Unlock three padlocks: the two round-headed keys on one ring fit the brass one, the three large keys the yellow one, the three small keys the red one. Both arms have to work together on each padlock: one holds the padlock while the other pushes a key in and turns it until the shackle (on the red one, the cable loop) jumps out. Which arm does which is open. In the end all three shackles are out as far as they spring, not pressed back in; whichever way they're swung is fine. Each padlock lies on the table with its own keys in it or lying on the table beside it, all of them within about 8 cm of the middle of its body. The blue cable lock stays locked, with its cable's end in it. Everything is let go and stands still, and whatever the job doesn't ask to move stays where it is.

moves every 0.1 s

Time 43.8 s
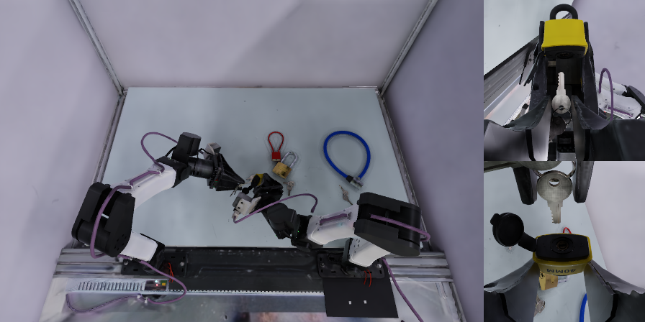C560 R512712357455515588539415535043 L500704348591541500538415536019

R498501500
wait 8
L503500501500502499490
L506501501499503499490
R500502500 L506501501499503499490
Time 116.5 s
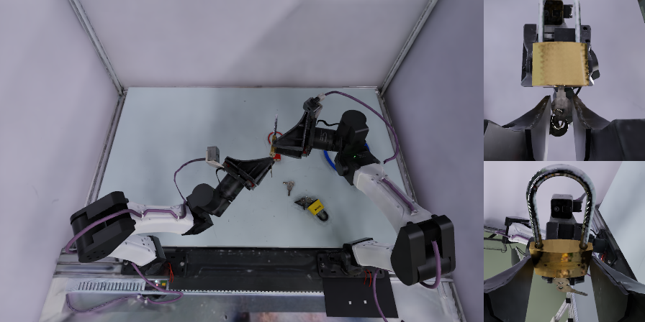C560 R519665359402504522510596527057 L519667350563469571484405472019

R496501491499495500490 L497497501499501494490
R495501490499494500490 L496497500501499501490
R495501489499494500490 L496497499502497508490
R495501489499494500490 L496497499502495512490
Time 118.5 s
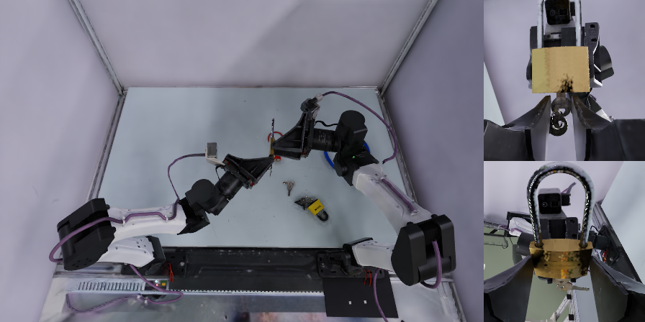C560 R518665357402503519509596528057 L518666350565477573501405469020

R499502498 L498499501501497501490
R499502498 L498499501502495508490
R499502498 L498498501503493514490
R499502498 L498498500505490523490
R500502498 L498498501506488529490
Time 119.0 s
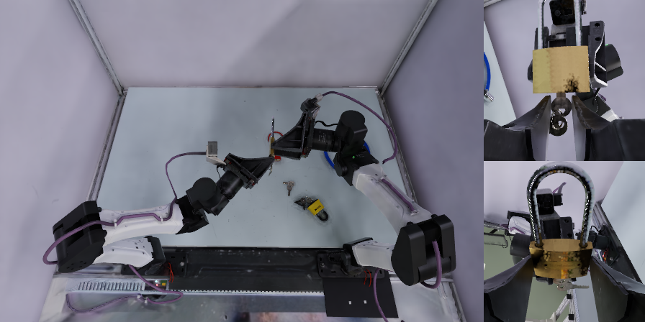C560 R518665357402503518508596528057 L518666349564484575514406468019

R499502498 L498497501507486534490
R499502498 L498497501508486536490
R499502498 L498498501508486535490
R499503498 L498497501509487534490
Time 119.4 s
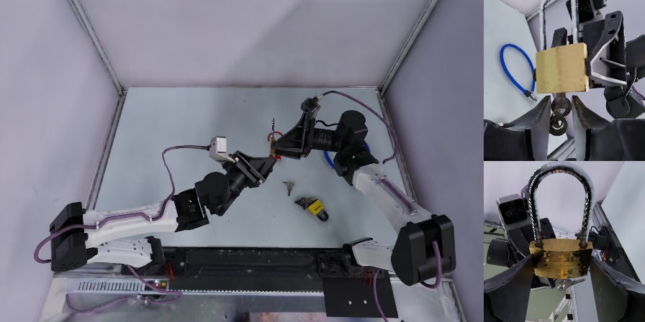C560 R518664357402503518508595529057 L519666350557501582548419467020

R499503498 L498498501508489530490
R499503498497499499490 L498498501508490528490
R499504498496499499490 L499498500507492522490
R499504498496499499490 L499497500507493518490
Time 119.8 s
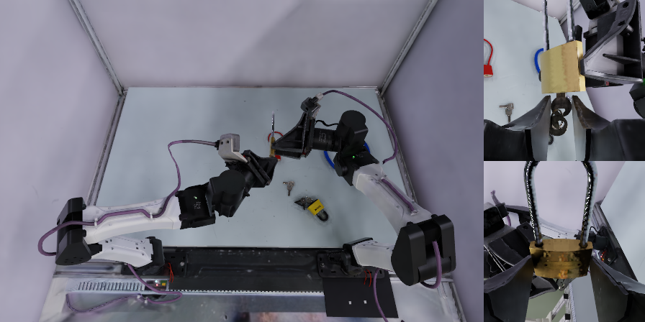C560 R518664357402502518508595531057 L519666349549511587570436469020

R499504498495499499490 L499497500506496511490
R500504499495500499490 L499497501505498507490
R500503499496500500490 L499497501504499503490
R500502500497500500490 L500496501503499502490
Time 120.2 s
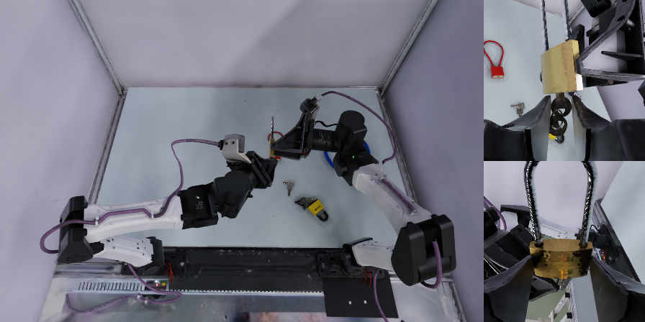C560 R517665357402503517508595529057 L519667349547513587575441469020

L500495501503499501490
L500495501503498501490
L500496501503499500490
L500496502503498499490
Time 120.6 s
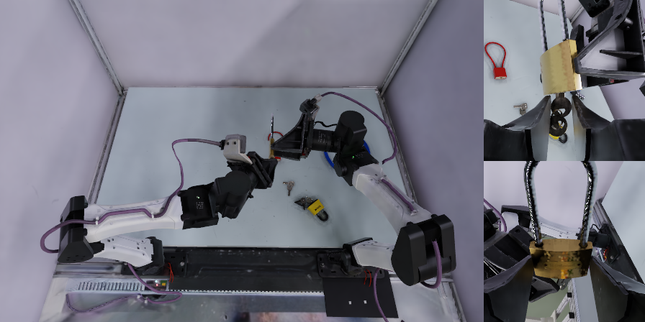C560 R517665357402504517508596527057 L519667349547513588576444468020

L500496502
L500496502501498497490
L500496502500499497490
L500497502500499496490
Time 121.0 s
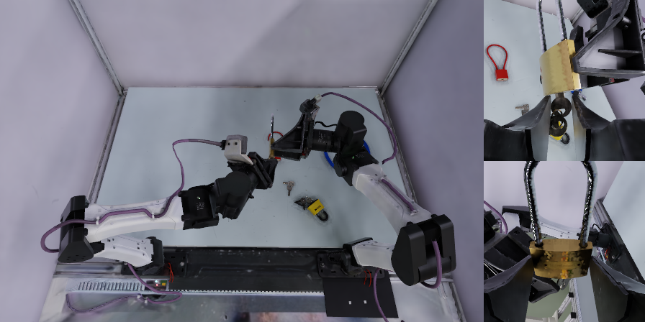C560 R517665357402504517508596526057 L519667349546512588577445467020

L500497502500499496490
L500497502500499496518
L500497502500499496518
L500497502500499496516
R502499505504502500490 L498500502
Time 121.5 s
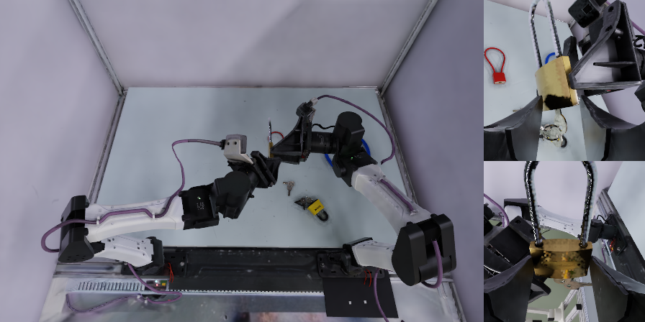C560 R516666353401504511507597522057 L519665349546510588576444467037

R503497511506505500490 L498502501
R504496516507508500490 L499504500
R504496516507508500490 L499504500
R503496516507508500490 L499505496
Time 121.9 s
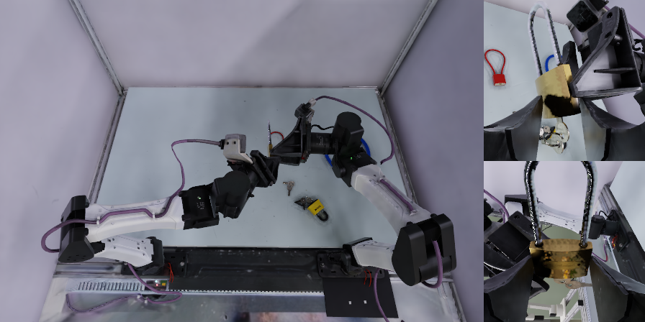C560 R516666353401505510507597522057 L519665350545509589576444467037

R503497515506508500490 L498507493
R502496513505507500490 L496510483
R502496511504505501490 L495514473
R498500505504502497490 L491514469
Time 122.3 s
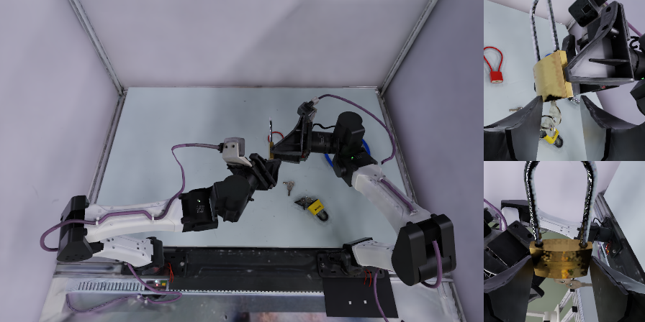C560 R517666355401505514508596525057 L519665346546509588574442467037

R495505501505498494490 L487512470
R489514495507493487490 L473498480499498503500
R485522490507488482490 L460488486499497505500
R480534483508484475490 L449478493499497506500
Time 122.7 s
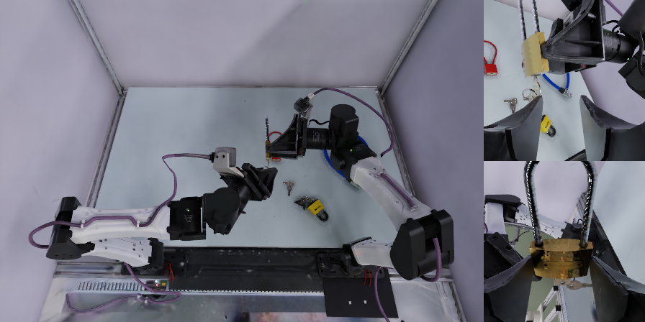C560 R515668357402512514517593533057 L516662340548507587571439466037

R479544478508481470490 L444469495499498507500
R479555473509479465490 L444464497499498508500
R480561470510477461490 L445467497499499510500
R481564467512476458490 L447474499499499512500
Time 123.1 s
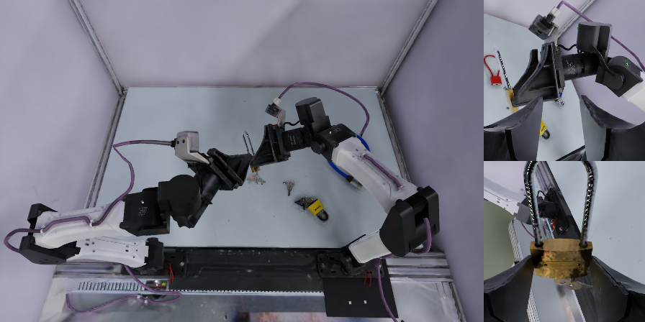C560 R505683354411546499539577551057 L498642339547503588568434467037

R483563467513476456490 L448480499499499514500
R485561469514476456490 L457488499498500515500
R487559472514476456490 L466495497498502515500
R488558475514477455490 L480509497498502515500
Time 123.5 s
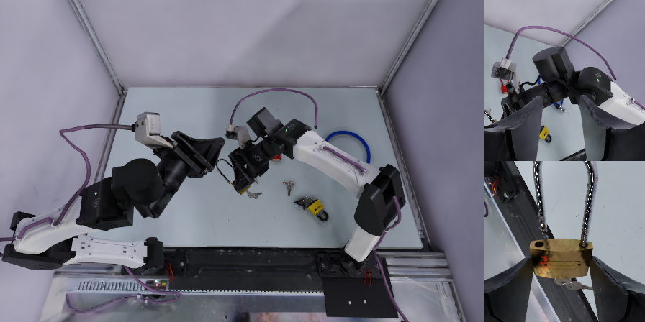C560 R495702346439579491550547573057 L484629340544503590568434469037

R490556476514478455490 L490518496498503515500
R492554477514479455490 L498523497498503514500
R495552478515480455490 L500520497499503512500
R502548484512484461490 L500517498499502510500
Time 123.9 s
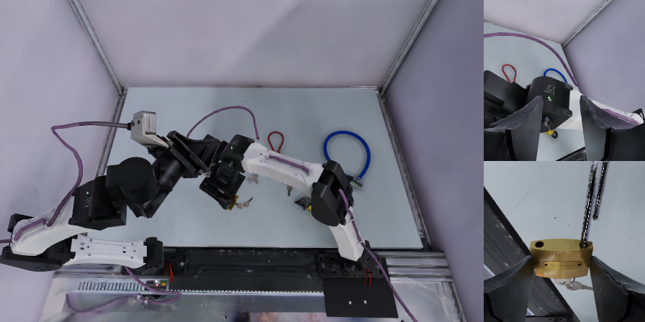C560 R485720341477597496543514589057 L483631339545506589570436469037

R508545490510487466490 L500516498499502510500
R520539498506493475490 L500515498499501509500
R524532506503497483490 L500512498500501507500
R524523510501499489490 L500508499500501505500
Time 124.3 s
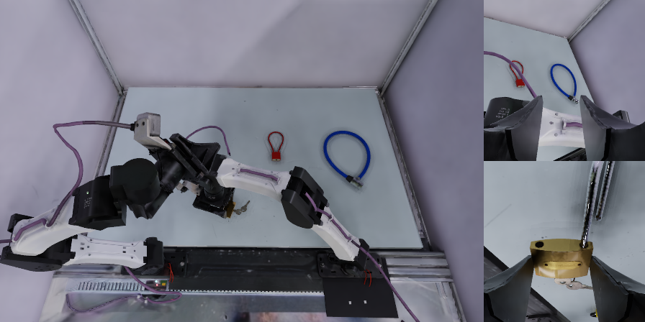C560 R484734341496600502535499594057 L482634339545509589574441468037

R522522510499500492490 L501505499
R522522510498501493490 L501503499
R522524508497501493490 L501502499
R520521503497501493490
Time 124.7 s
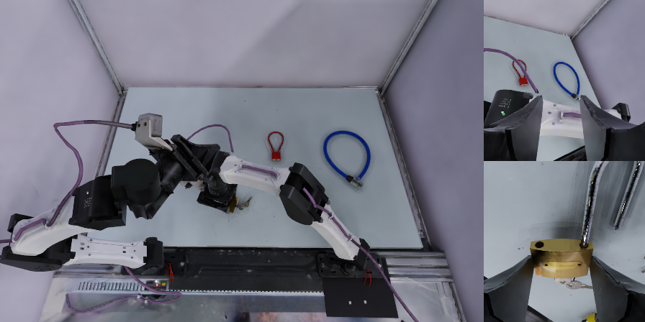C560 R487738347496600505536497593057 L482634339545510589575442468037

R518518500496500493490
R516513495496500493490
R515509492496500493490
R515507490496500493490
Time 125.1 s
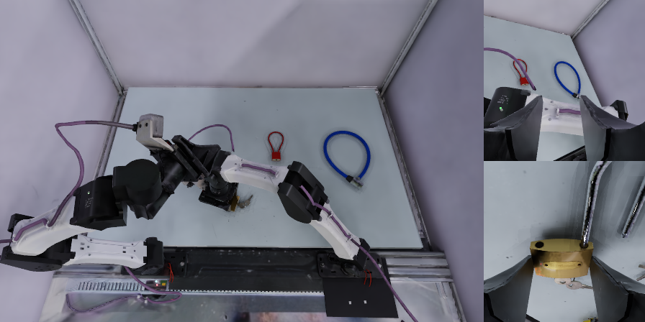C560 R487740349496600505535497594057 L482635339545510589576443468037

R516506489496501493490
R516506490496501493490 L500498500
R516506490496501493490 L500498500
R515505490496501493490 L500498500
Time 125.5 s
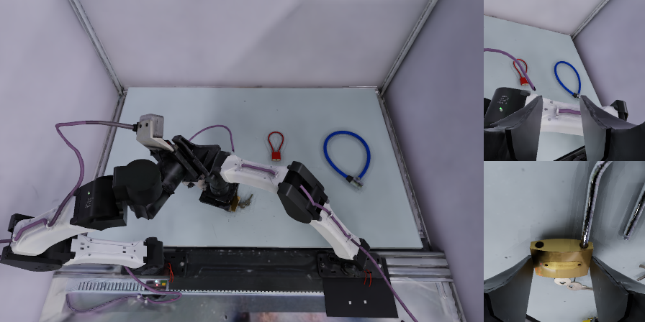C560 R488741348497600505535496594057 L482635339545510589576443468037

R514504491496501494490 L500498500
R512504492496501495490 L500498500
R509503493497501496490 L500498500
R505502495497501498490 L500498500
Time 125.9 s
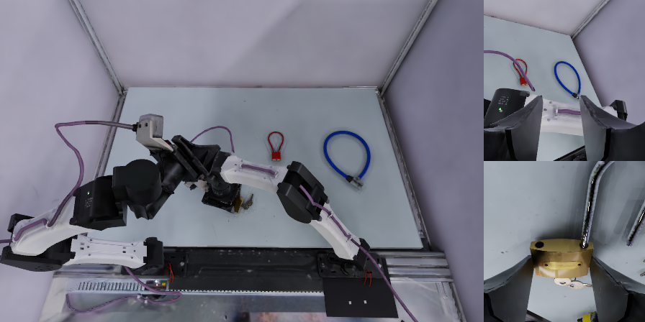C560 R490741348501600504535496594057 L482635339545510589575443468037

R502502496
R502502497
R502502496
R501502496
R501502496
R501502496
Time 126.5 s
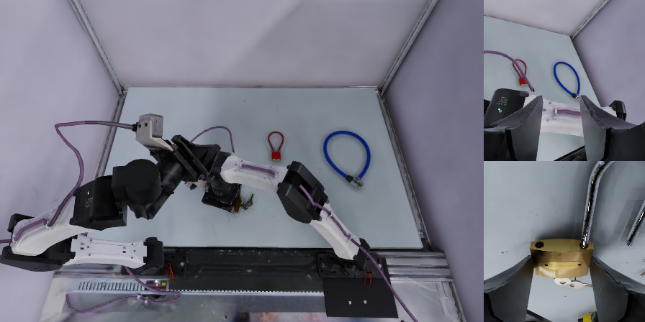C560 R490741347501600504535496593057 L482635339545510589575442468036

R502502497
R501502498
hold
hold
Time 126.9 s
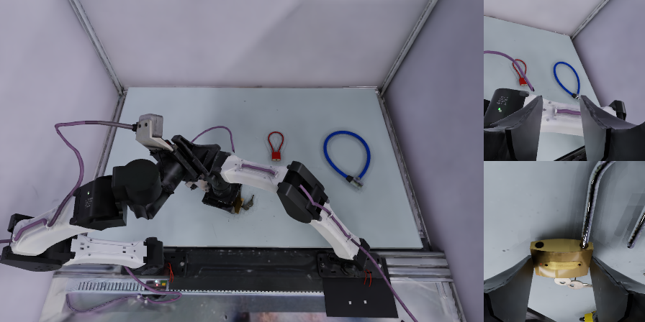C560 R491741347502600502536497593057 L482635339545510589575442468036

hold
R500501500500500500515
R500501500500499500515
R500502500500499500514
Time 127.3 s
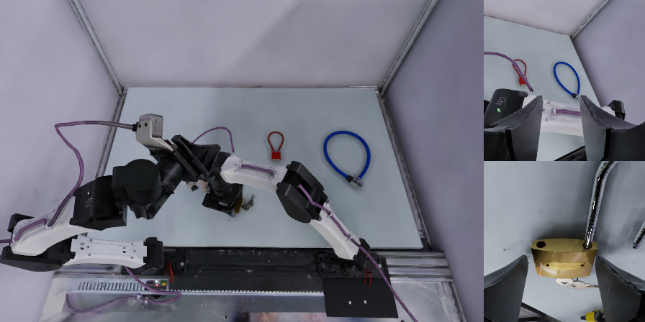C560 R492743346504600500536499593070 L482635339545510589575442468036

R497499503
R493495506504499503500
R493495506504499503500
R493495506504499503500
R493491506504499503500
R493487506504499503500
R493476506503499503500
R493465506503499503500
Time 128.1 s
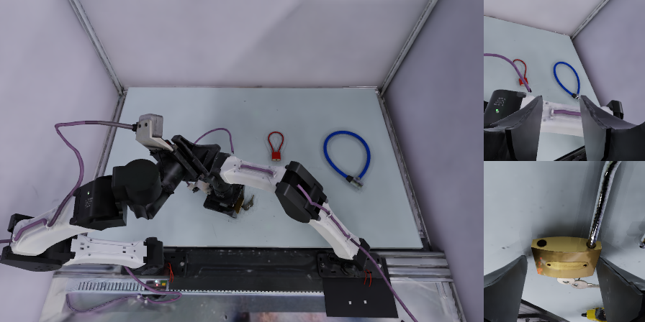C560 R493742345506600498536499593070 L482635339545510589575442468036

R492455507504500504465
R493451507504500504465
R509451511507503507475 L503506502501504504490
R523450516510507510500 L506513504502508508490
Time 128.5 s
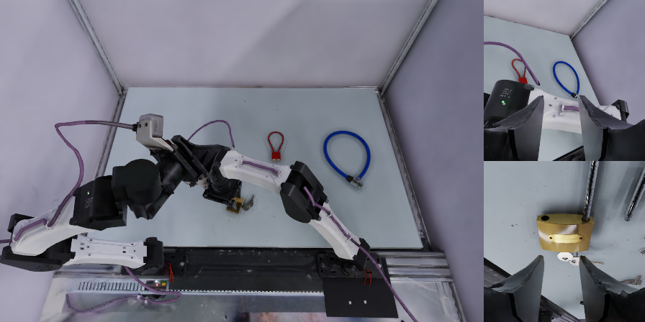C560 R493733345505600499537499593036 L483635339547510588575443467031

R538449521514511514500 L511527508505517517493
R541443530518515519500 L517541512507525525500
R541446539523518524500 L523551511508533531500
R542452543526519525500 L529551507509540533500
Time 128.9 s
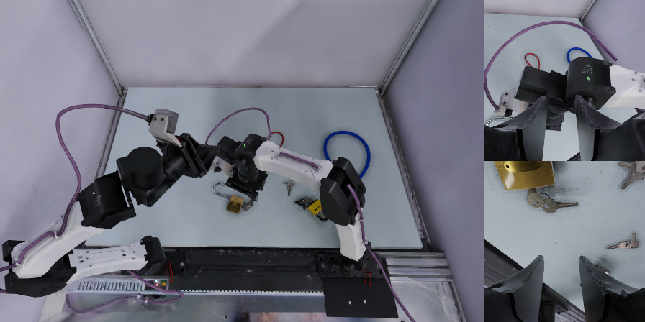C560 R512721349496600507550496586036 L483645345555517581580460454027

R546459544527520525500 L535553503509545534500
R546460546527520525500 L537556503510547535500
R546458548528520525500 L535557504510547536500
R547456549529520525500 L531557504511547535500
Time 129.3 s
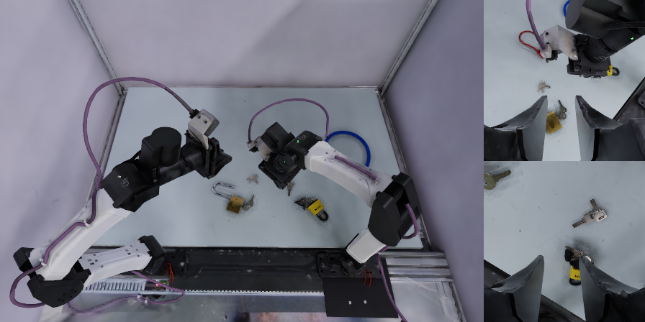C560 R532713357483595527570493571036 L491662349573537558566489425027

R548456548529519524500 L526557505511546535500
R549456547529518523500 L521555505511545534500
R548455547529516522500 L517548506512544533500
R548455546529515522500 L516545508513544532500
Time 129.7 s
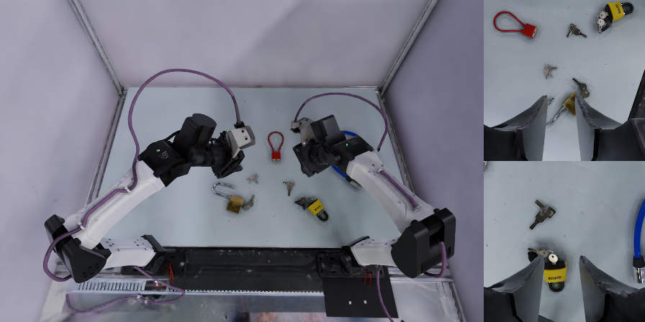C560 R553705366476584549587496549036 L499680353573560532531512406027

R538458541526511518500 L513547509512543532500
R528461535524507515500 L512550508511543533500
R510467527520501510500 L511552507510543534500
R499474521516498506500 L510552506509543535500
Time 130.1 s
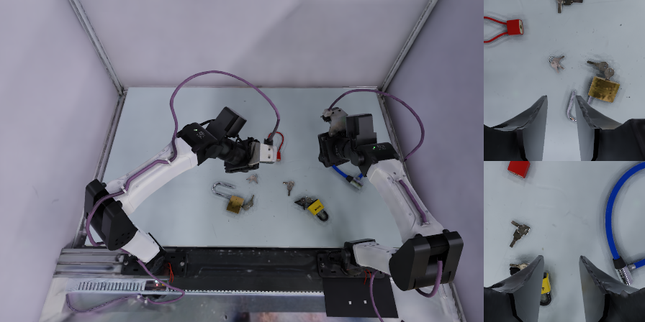C560 R564700373474574562593502536036 L505695358560579512487524404027

R494477516514496503500 L507552508510541535500
R494478515513497502500 L503552510510540536500
R496479514513497501500 L501552511510539537500
R497479514513498501500 L500551512510539538500
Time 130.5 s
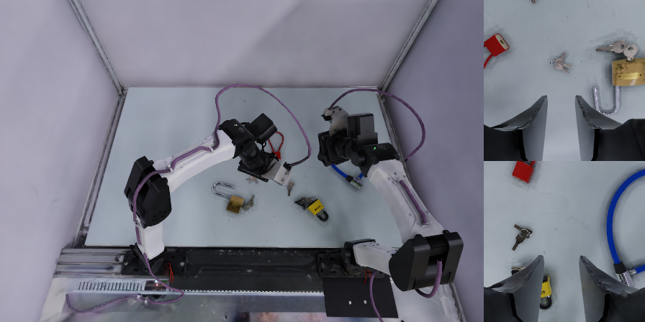C560 R563699374472572564592503538036 L511711363535594503446523419027

R497481513512498501500 L498550512509537537500
R498485511509499500500 L495550512508535535500
R498491508506499500500 L490547510506528530500
R499496505 L489544508505523525500
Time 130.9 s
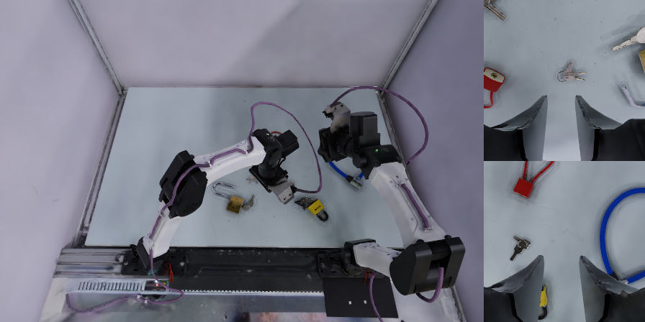C560 R563695376470566569592500539036 L515727367508600505419510442027

R499499502 L487535504503515518500
L488527502501510511500
L488516500500505507500
L488512498499503506500
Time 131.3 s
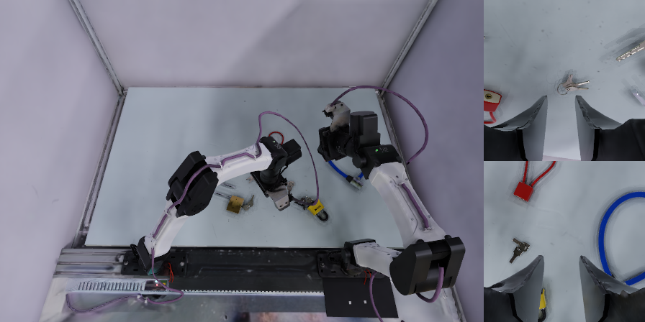C560 R562694377470565570592499540036 L515734368501600508414505450027

L487509497498502506500
L487508496498502506500
L486508495497502506500
L486508495497501506500
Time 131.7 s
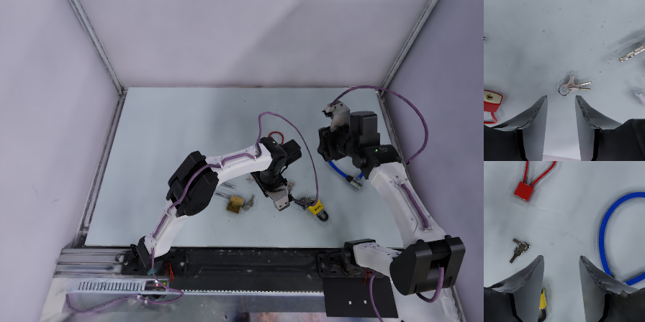C560 R562694377470565570592499540036 L515734368501600508413505451027

L487507495497501506500
L491504497498500504500
L492503497498500504500
L493503498498500503500
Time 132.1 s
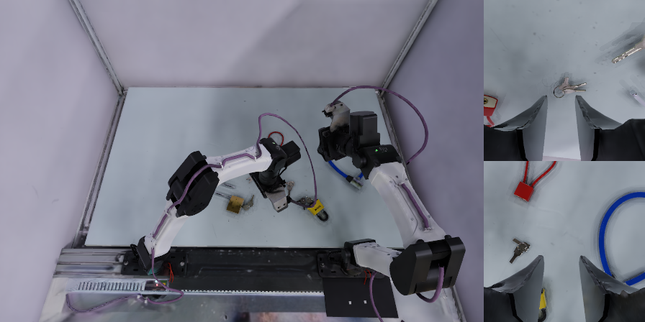C560 R562694377470565570592499540036 L514735368499600508413503452027

L494503498498500503500
L496502499
L498501500
hold
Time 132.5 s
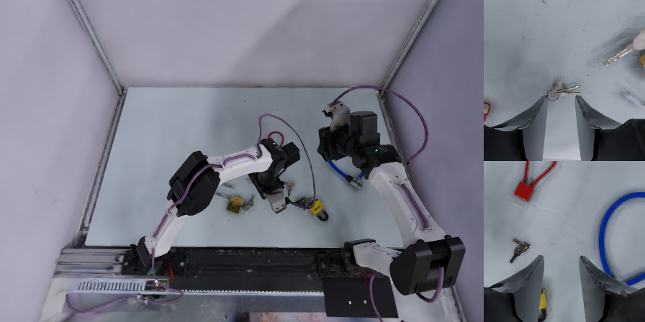C560 R562694377470565570592499540036 L512736367496600506412499452027

L501498502
L501498502
L502498502
L502498501
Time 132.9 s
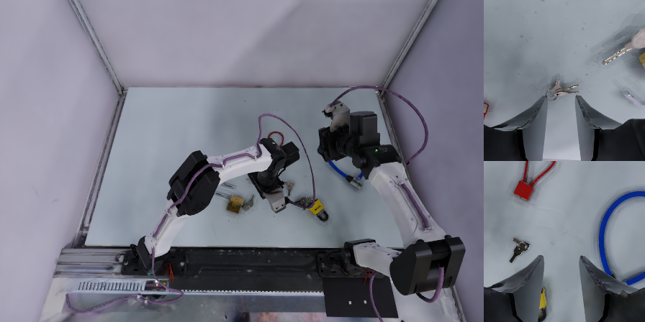C560 R562695377470565570592499540036 L511736367495600506413499452027

L502498501
L502498501
L502498501
L502498501
L503503502501505499489
L503507502501510499489
L503512502501509499491
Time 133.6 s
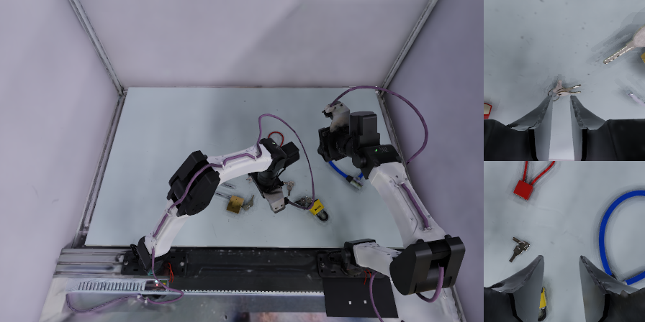C560 R562695377470565570592499540036 L512737367496600506411499455016

L502515501501506499500
L502512502501503498500
L503510502
L502510502
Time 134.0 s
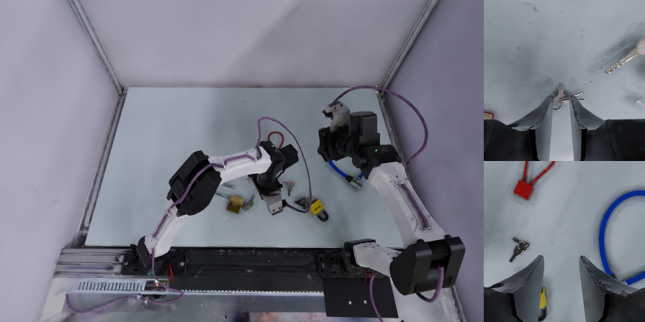C560 R562695377470565570592499540036 L512739367496600506409499458016

L501511502
L500512501
L500513501
L500515501
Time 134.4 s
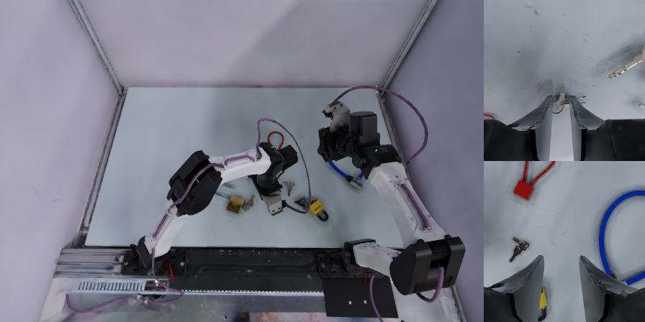C560 R562695377470565570592499540036 L512741368497600507409500459016

L500514501
L499511500
L499508500
L499506500
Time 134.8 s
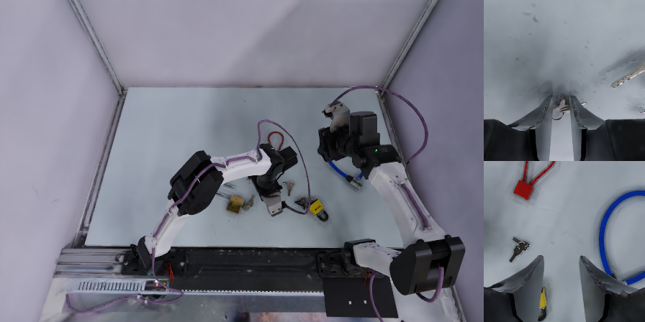C560 R562695377470565570592499540036 L512742368497600506409500459016

L499506500
L499506500
L499505500
L499504500
L498504500
L498504500
L498504500
L498504500
L498504500
L498504500
L498504500
L498504499
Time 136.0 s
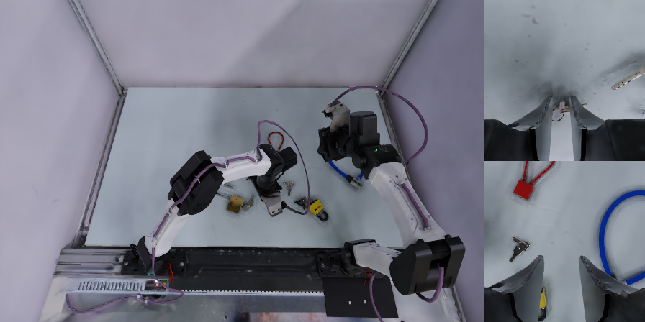C560 R562695377470565570592499540036 L512743368497600507409500459016

L499503500500500501485
L499502500500500501485
L500502500500500500492
L501502500
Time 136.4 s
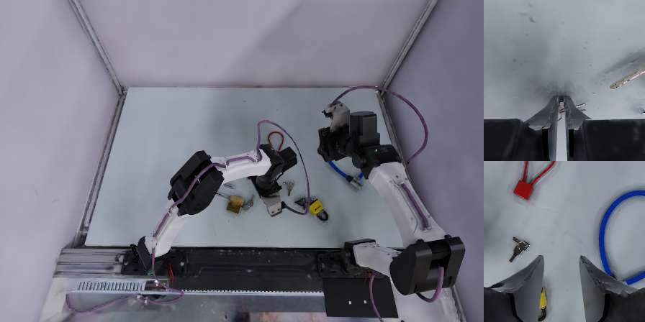C560 R562695377470565570592499540036 L512743368496600507409499459005

L501502500
L501502500
L500502500
L501502499
L500502500
L500502500
L501502500
L500502500
L500502500
L500502500
L500502500
L501493499497500499497
L501483499494500497497
L501467498491497493497
L503450497488493489497
L505436494488486484497
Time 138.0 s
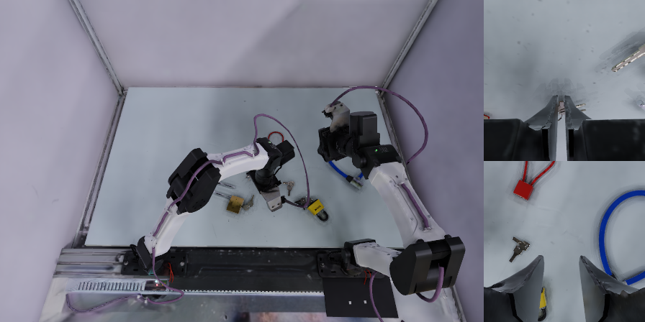C560 R562695377470565570592499540036 L512739370501600501411501455005

L506427489489481480497
R496493495502499507500 L505422483490475477497
R491486490504498513500 L506417482491470474497
R482471481509495525500 L508415483490467472497
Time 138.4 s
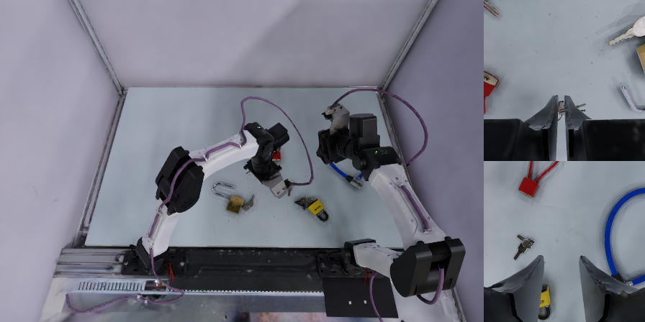C560 R561696374467565568591504541036 L512724368519598496424512437005

R474454476514493535500 L508418483488466471497
R468443473518491542500 L508421482485466470497
R463438472519489546500 L509422482484467470497
R461439471519487547500 L511419482482469468497
